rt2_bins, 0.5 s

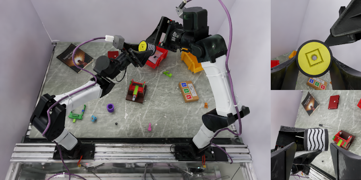R 342 -69 439, 71 55 -44, 27 -78 -56, 71. L 347 -37 393, 55 -73 41, -83 -47 29, 55. Camera -200 28 953, 52 -3 -85, 0 -100 3

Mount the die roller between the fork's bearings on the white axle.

0 128 128 128 128 128 128 57 128 128 129 127 127 129 214
